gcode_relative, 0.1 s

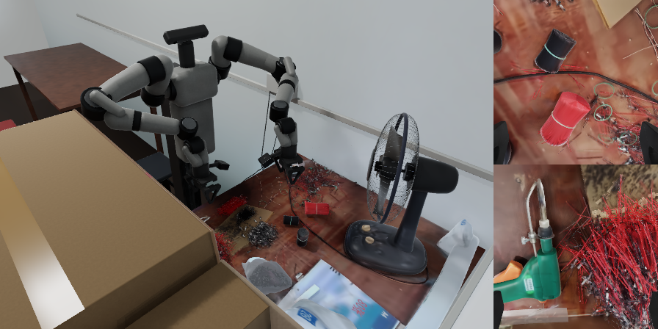R 313 -192 179, 4 -2 -100, 100 -1 4, 89. L 466 78 217, 3 0 -100, -95 32 -2, 82. Camera 1103 -692 942, -61 55 -56, 67 74 0

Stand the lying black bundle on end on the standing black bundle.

T2 G91 G1 X2.1 Y-1.8 Z-12.9 A1.8 B-1.2 C-3.4 S74.8
